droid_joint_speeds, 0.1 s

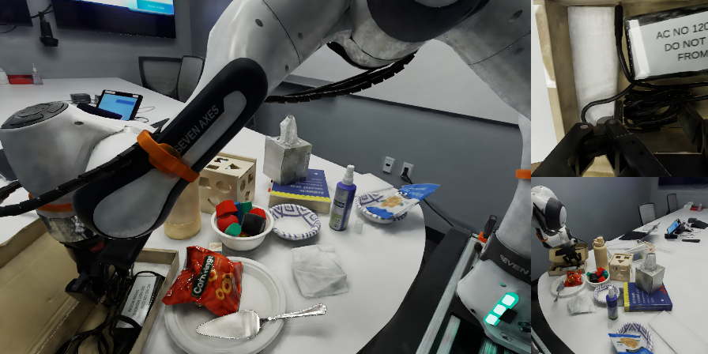R joints 32 54 18 -81 -33 129 23, 519 493 22, 10 -12 -99, -65 74 -16, 55. Camera 75 565 446, 63 -65 -43, -70 -71 6

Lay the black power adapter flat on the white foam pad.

[0.21, -0.04, -0.15, 0.05, -0.20, -0.19, 0.20, 0.83]
